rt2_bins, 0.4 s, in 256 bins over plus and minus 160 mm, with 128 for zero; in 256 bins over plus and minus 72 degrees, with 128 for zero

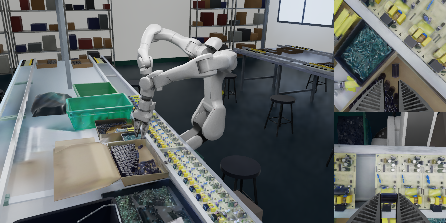R 382 -106 131, -5 2 -100, -2 100 2, 29. L 514 122 88, 14 -15 -98, -67 71 -21, 26. Camera 912 1686 826, -32 -88 -34, -94 34 0

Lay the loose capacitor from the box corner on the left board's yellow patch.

0 128 128 102 128 118 127 214 128 129 129 128 128 128 195
